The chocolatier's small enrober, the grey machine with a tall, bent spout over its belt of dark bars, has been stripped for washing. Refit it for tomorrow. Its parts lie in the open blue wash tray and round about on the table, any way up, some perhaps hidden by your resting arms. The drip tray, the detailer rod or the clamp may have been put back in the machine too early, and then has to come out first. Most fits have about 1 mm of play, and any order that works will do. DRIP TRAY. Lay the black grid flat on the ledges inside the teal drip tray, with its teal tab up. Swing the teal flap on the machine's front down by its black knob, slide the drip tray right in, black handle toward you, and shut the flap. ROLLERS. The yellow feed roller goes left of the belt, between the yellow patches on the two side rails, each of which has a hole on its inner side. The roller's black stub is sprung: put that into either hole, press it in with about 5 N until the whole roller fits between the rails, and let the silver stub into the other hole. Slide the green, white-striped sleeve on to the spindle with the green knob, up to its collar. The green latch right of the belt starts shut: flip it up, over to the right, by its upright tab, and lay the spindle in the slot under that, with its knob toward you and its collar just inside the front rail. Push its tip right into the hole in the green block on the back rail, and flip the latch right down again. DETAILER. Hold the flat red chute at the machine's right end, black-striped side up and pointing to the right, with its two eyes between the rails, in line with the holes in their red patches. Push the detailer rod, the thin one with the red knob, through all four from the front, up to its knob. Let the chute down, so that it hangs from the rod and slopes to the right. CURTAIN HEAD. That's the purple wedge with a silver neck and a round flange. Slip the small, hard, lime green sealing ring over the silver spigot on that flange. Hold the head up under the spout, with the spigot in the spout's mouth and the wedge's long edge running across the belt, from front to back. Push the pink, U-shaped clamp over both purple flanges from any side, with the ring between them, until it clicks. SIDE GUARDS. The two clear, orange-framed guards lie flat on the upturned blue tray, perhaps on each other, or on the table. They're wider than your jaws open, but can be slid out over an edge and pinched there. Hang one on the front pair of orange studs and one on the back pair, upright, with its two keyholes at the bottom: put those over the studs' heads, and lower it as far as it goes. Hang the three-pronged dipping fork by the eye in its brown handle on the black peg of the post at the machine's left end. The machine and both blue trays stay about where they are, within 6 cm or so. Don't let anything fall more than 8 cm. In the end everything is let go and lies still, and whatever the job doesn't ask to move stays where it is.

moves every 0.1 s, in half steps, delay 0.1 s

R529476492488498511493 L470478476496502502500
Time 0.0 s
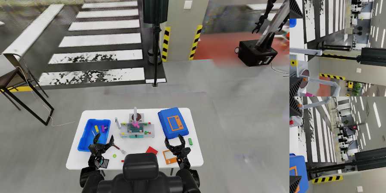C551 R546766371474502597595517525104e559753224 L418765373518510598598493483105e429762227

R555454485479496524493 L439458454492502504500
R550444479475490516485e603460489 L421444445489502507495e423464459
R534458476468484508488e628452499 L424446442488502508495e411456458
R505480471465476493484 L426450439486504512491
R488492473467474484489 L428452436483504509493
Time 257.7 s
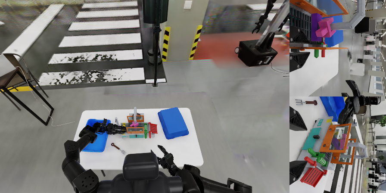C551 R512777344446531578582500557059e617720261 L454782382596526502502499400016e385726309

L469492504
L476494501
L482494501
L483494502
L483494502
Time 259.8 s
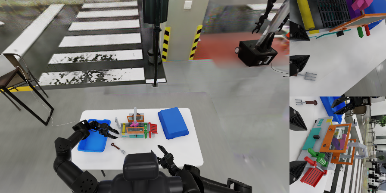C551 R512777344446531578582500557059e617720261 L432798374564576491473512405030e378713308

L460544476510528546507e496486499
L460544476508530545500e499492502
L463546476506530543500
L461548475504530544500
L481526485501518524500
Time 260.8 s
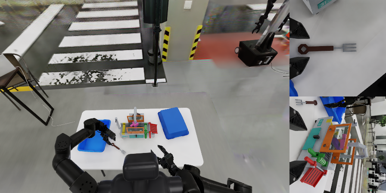C551 R512777344446531578582500557059e617720261 L420811367521597485443500418037e379709310

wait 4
L504524495
L506544492499498502500
L506542487
L507534491
L505532494
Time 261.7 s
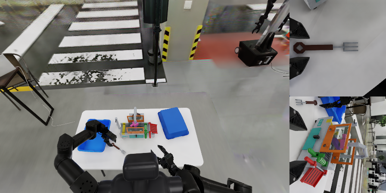C551 R512777344446531578582500557059e617720261 L421819366520597486444500417037e380711311

L505530491
L503524492
L505518497
L505516497
L505516497
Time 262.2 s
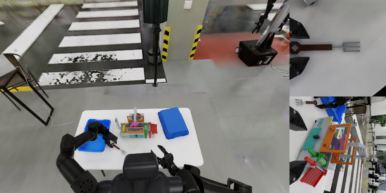C551 R512777344446531578582500557059e617720261 L422824365520597486444499417037e381714312

L504518495
L505516494
L504510495
L504504498
hold
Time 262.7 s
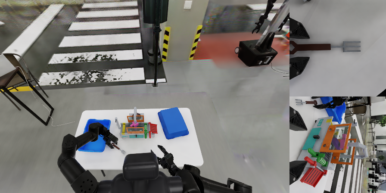C551 R512777344446531578582500557059e617720261 L423826364520597485444499417037e382715312

hold
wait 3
L500502500502498501464
L500500500502498501464
L500500497500500500473
L496502499500500500488
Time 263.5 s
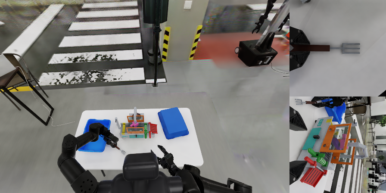C551 R512777344446531578582500557059e617720261 L423826365520597486444500417013e382715312

L497502500500500500488
L498502499500500500488
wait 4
L500470500502500501490
L502438501503502502490
L506422518519510508490
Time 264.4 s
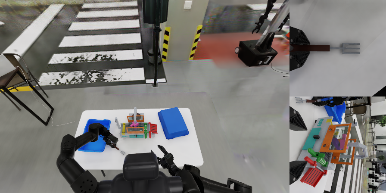C551 R512777344446531578582500557059e617720261 L422822363519597485444498417014e380712310

L509426527532516515490
L516432525542524521490
L516438528551530525490
L520442526554532528490
L519442528556532529490e481506469
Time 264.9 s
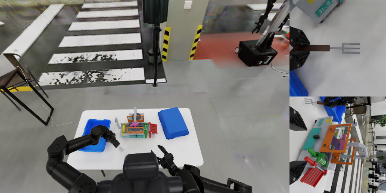C551 R512777344446531578582500557059e617720261 L423805372497597525426515434014e372705303

L521444525553532529490e487516474
L520448523553530529490
L518450522553532529490
L515454520553532529490
L511454521553530529490
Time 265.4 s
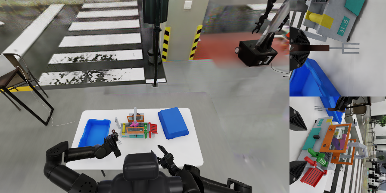C551 R512777344446531578582500557059e617720261 L427789381487567573407517468013e370708298

L512456520552528531490
L510462526546526529490
L509470530541524525490e506526499
L502482542529516518490e509524505
L500498548515508510490
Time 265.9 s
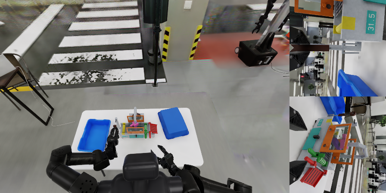C551 R512777344446531578582500557059e617720261 L429780388495530595400502494014e371713298

L501494534509504505490
L500496513
L500500503
hold
hold
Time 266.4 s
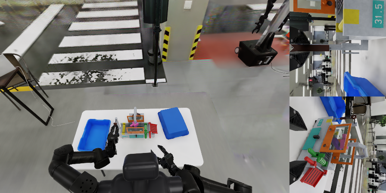C551 R512777344446531578582500557059e617720261 L429779393496527596400500496014e373715300

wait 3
L502500507
L503500512
L500500516
L498502509
L497500510
L500500513
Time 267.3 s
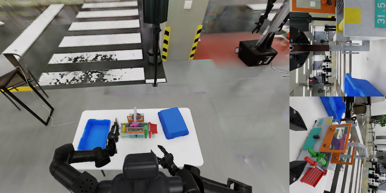C551 R512777344446531578582500557059e617720261 L430780395496527596400500496014e374715301

L499498514
L499500514
L499502514
L500502513
L498504512
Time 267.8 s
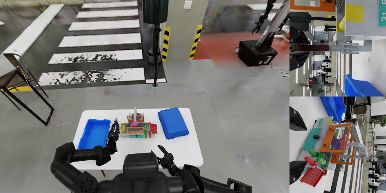C551 R512777344446531578582500557059e617720261 L430780399496526596400500496014e375715303

L497504513
L497504513
L498506509
L499510504
L500508500
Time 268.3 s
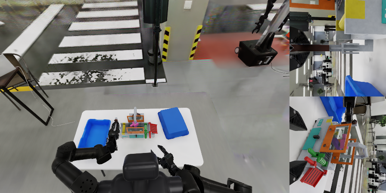C551 R512777344446531578582500557059e617720261 L429781401496526596400500496014e376715304

L500504500
hold
hold
L498502499498500499514
L498502499498500499514
L500500500498500499512
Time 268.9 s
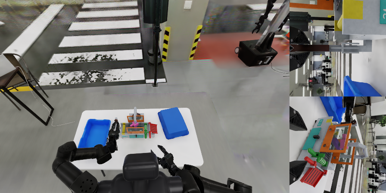C551 R512777344446531578582500557059e617720261 L430782401497527596400500496023e376716304

L498500499500500500505
hold
hold
hold
hold
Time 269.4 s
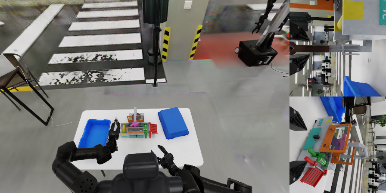C551 R512777344446531578582500557059e617720261 L430782401497527596400500496026e375715303

L501494480
L501490463
L502494468
L501494476
L501492476
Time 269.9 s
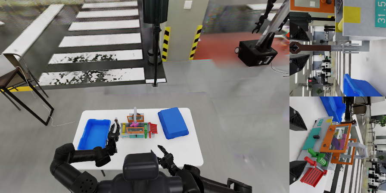C551 R512777344446531578582500557059e617720261 L429780395496527596400500496026e373715301

L503494474
L502496481
L502496484
L501494486
L501496486
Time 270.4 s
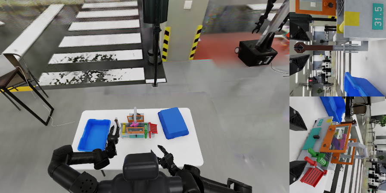C551 R512777344446531578582500557059e617720261 L430779390496527596400500496026e372714298

L501496486
L502498488
L501498493
hold
hold
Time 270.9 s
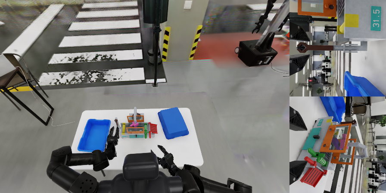C551 R512777344446531578582500557059e617720261 L430778388497527596400500496026e370713295

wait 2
L504476462
L507452424
L509442408498500499507
L508440409498500499507
L508440409500500497509
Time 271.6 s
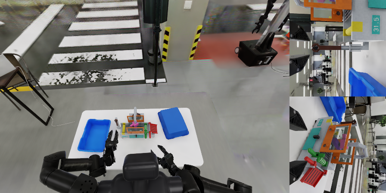C551 R512777344446531578582500557059e617720261 L431767371496527596400500496030e365709284

L508440409500500497506
L509442408498500499510
L508442407498500499507
L505444407500500497512
L503444406500498497509
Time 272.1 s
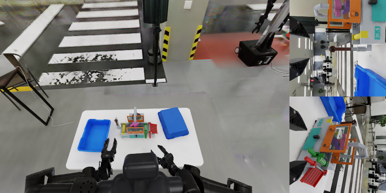C551 R512777344446531578582500557059e617720261 L433751347497526597400500497043e361704262

Re500500500 L502470443498498499519e504476434
L500482454497498500516e505470458
L500482452503502500511
L501486460497500498500
L498500480493498499500e490470558
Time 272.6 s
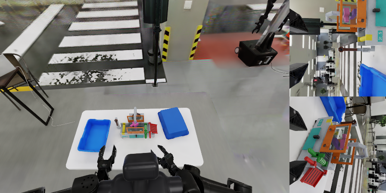C551 R512777344446531578582500557059e617720261 L432744334496524597400501495062e361698248

L506514502493502499517e491494554
L502528514494502501517
L496534538499500502514
L493542553500500500506
L494536559
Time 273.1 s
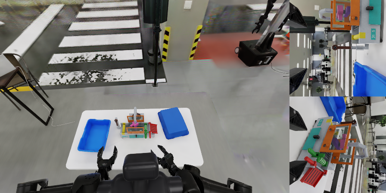C551 R512777344446531578582500557059e617720261 L432751340496528596400500496079e360699257

L494536559
L496538560
L495534557
L497520539
L498516532
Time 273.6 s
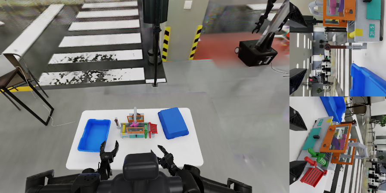C551 R512777344446531578582500557059e617720261 L430761354496527596400500496080e361708265

L498520532
L496518530
L499512524
L499510520
L500508516
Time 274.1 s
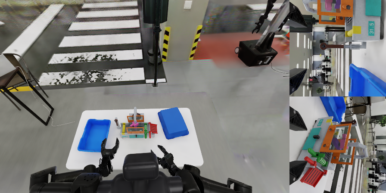C551 R512777344446531578582500557059e617720261 L430764359496527596400500496080e362711269

L499508514
L499508514
L499508514
L502506514
L501502508
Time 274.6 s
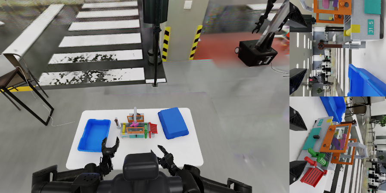C551 R512777344446531578582500557059e617720261 L429767363496527596400500496080e362712270

L502500504
hold
hold
hold
hold
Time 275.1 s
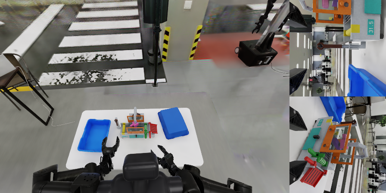C551 R512777344446531578582500557059e617720261 L429767363496527596400500496080e362713271

hold
hold
hold
hold
hold
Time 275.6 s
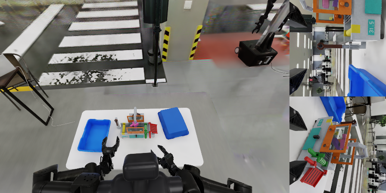C551 R512777344446531578582500557059e617720261 L429767363496527596400500496080e362713271

hold
hold
hold
hold
hold
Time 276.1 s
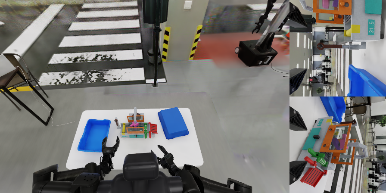C551 R512777344446531578582500557059e617720261 L429767363496527596400500496080e362713271

done
